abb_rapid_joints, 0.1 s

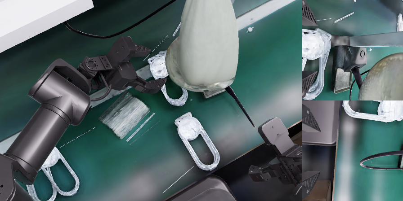R joints 73 -33 -43 -159 -92 68 -44, 103 -320 50, 20 -1 -98, 8 -100 2, 81. L joints -70 10 -92 -60 48 15 -38, 478 -195 66, -2 -76 -65, -100 3 -1, 90. Camera 146 11 1051, 25 -14 -96, -49 -87 0
T_ROB_R: MoveAbsJ [73.1,-32.5,-43.4,-159.3,-91.9,67.6,-43.5], vmax, fine, tool0;
T_ROB_R: g_MoveTo 81.4;
T_ROB_L: MoveAbsJ [-70.2,10.2,-92.4,-60.2,48.0,15.2,-37.7], vmax, fine, tool0;
T_ROB_L: g_MoveTo 90.2;

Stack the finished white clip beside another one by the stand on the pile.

T_ROB_R: g_MoveTo 81.6;
T_ROB_L: MoveAbsJ [-69.7,8.3,-92.4,-56.9,47.4,13.9,-38.4], vmax, fine, tool0;
T_ROB_L: g_MoveTo 90.7;
